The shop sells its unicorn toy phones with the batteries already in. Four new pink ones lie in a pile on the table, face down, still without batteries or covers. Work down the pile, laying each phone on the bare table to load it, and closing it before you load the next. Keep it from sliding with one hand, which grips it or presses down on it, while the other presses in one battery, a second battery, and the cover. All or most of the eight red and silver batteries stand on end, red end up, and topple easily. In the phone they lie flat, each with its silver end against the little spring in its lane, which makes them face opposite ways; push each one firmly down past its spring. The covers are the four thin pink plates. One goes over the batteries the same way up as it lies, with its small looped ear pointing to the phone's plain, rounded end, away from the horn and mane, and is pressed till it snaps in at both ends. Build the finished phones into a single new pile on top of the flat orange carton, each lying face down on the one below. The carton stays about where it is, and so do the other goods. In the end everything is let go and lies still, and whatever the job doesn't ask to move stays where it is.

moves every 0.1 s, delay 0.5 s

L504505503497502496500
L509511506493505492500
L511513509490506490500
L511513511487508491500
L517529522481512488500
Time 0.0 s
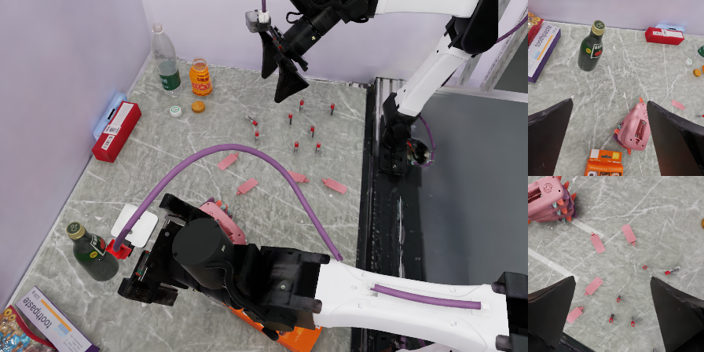C554 R502650418429564472468506595086 L458640321419534548538468587086

L522545531475517484500
L526558541471520481500
L527563543469521480500
L526564540468521482500
L525561538468521485500
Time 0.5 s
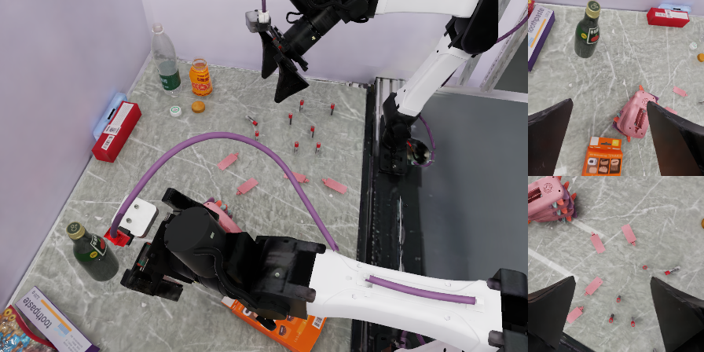C554 R502650418429564472468506595086 L460643324426545549540471587086

L522555534471520487500
L520549532474518488500
L513535524481514492500
L508523518486510495500
L505512509491507498500
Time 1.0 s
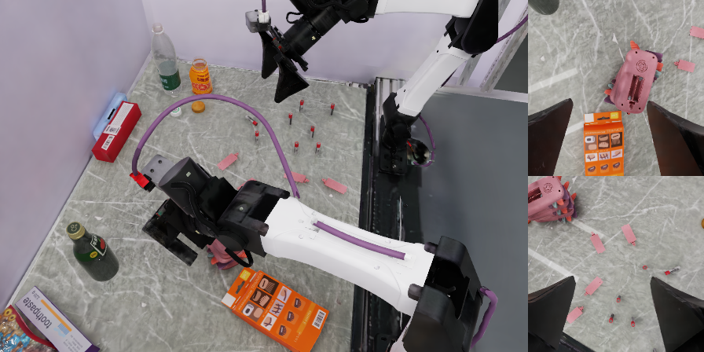C554 R502650418429564472468506595086 L469664343453575545557488581086

L502504507495505500500
L501500502497503500500
L501499500498502500500
hold
hold
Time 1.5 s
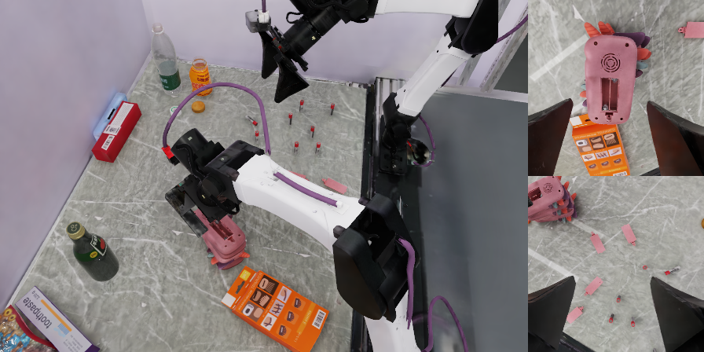C554 R502650418429564472468506595086 L476681357472590532572498569086

hold
hold
hold
hold
hold
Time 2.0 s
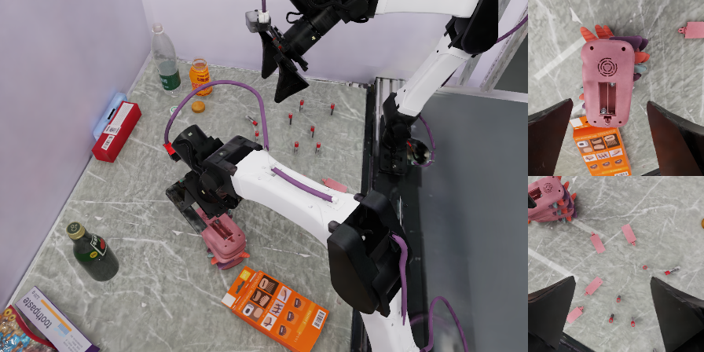C554 R502650418429564472468506595086 L475682358472591531573500568086

hold
hold
hold
hold
L497502503501500501500
L495504504502500502500
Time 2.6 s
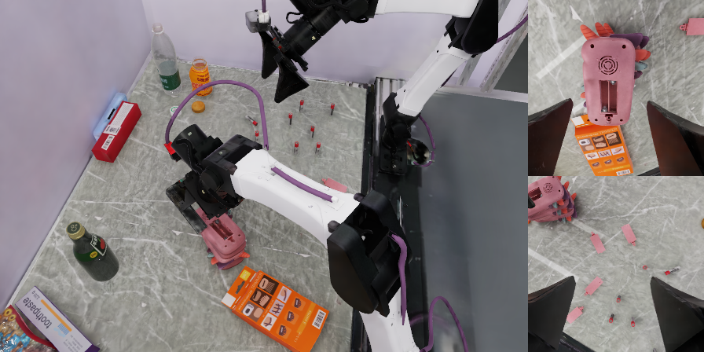C554 R502650418429564472468506595086 L476682358472591530574500567086

L494511504502501502500
L493518503502501503500
L495525501
L498530499500500501500
L498525499500500500500
L498521499
L498517498
L501514498500500500500
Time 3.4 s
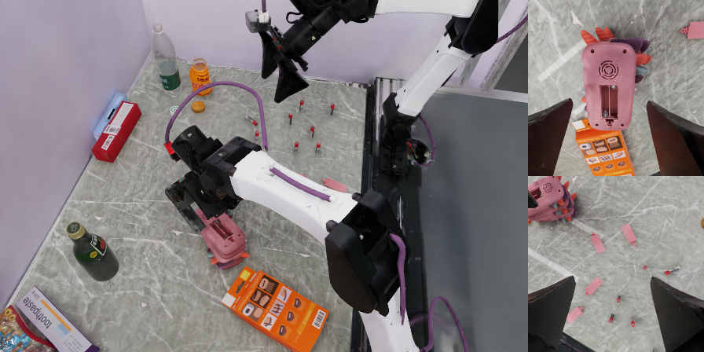C554 R502650418429564472468506595086 L475684358472591531575501566086

L500509499
L499506500
L499506499
L499506499
L499506499
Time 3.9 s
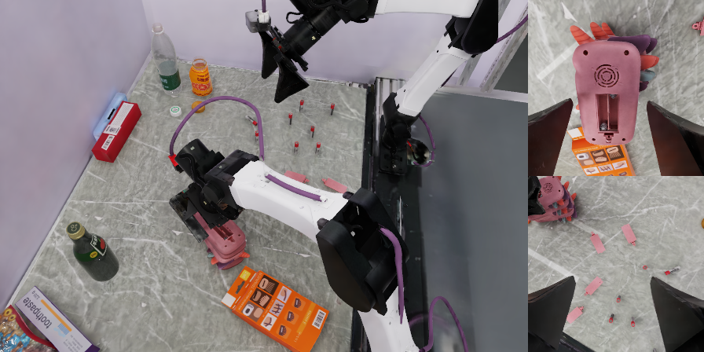C554 R502650418429564472468506595086 L476691357473592529575501566086

L500505499
L500503499
hold
hold
hold
hold
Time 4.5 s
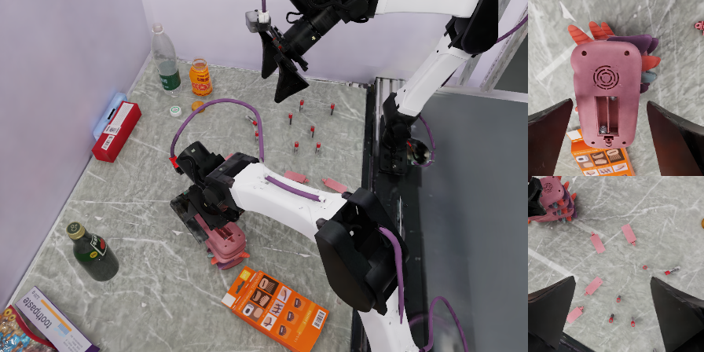C554 R502650418429564472468506595086 L476693357473592529575501566086

hold
R505500502500496502460 L500500499500500500460
R511499504501493503460 L500499499500500500460
R513503504501490505460 L500499499500500500460
R513504504501488508484 L500499499500500500460
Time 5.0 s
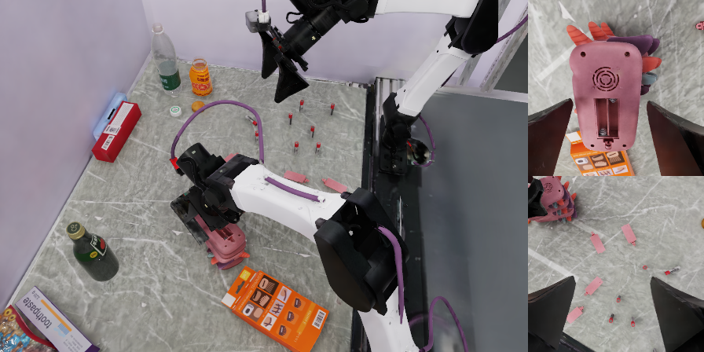C554 R502650418429564472468506595086 L475693357472591530575501566086

R522523508502484510489 L500499499500500500460
R529538512503480513500 L500499499500499500460
R537551518503479514500 L502494498499499499490
R538552519504478515500 L503489496498499498490
R535552519504479516500 L505485498499494498490
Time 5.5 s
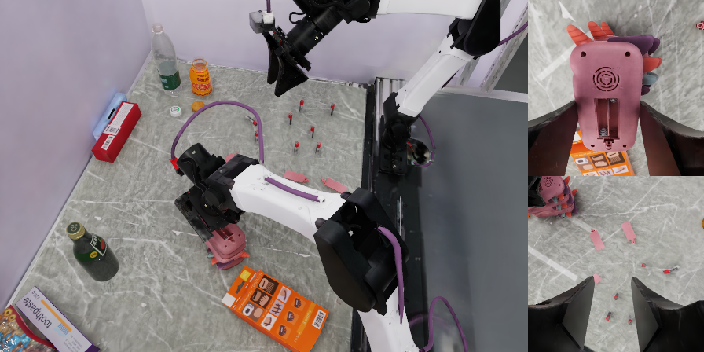C554 R504651420429564470465505593039 L475693357472591530575501566067

R533555518505479515500 L505480500500489499490
R531553516503482513500 L513481506502472501490
R529550515502484511500 L522481513503457502490
R524538510500489508500 L540483519504446503490
R520529504497492504500 L555486521504441503490
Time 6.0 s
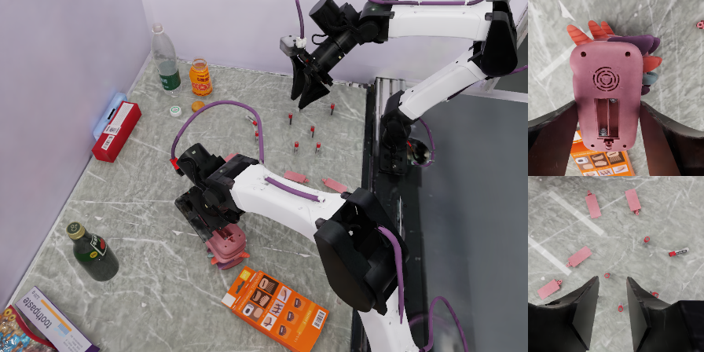C554 R520672429430560461452502588033 L476693357473592529575501566067

R513516498496495503500 L561489518503439502490
R508506497495497502500 L561492514501438502490
R505502493494498502500 L558494512501437503490
R504500491494499501500 L554497514500438504490
R502498490494499502500 L548507515499441503490
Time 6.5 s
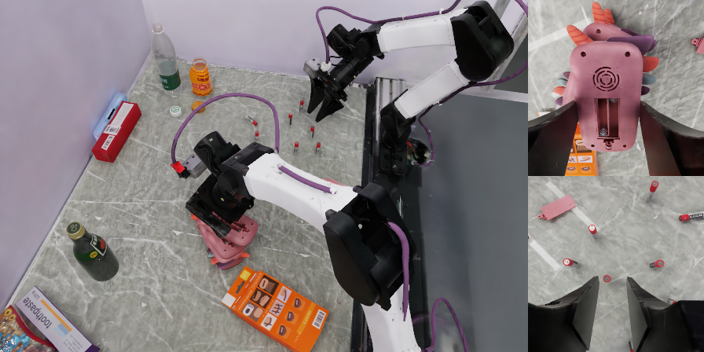C554 R533694439431558456444497583033 L484692361465592517549503587067

R502498490494499501500 L545514515498445502490
R502497490494499501500 L533518514499459502490
R503497490494499501500 L524518514500472503490
R502498491495499501500 L515519508499485503490
R502499494496499501500 L510520508500493503490
